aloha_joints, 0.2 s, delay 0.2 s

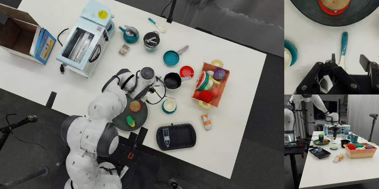R joints 22 33 -27 -117 27 146 1, 588 -45 81, 0 1 -100, 39 92 1, 59. Camera 315 -120 1395, 16 6 -98, 34 -94 0
[0.391, 0.574, -0.463, -2.046, 0.463, 2.545, 0.023, 0.67]

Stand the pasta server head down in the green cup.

[0.395, 0.601, -0.470, -2.020, 0.462, 2.538, 0.065, 0.68]
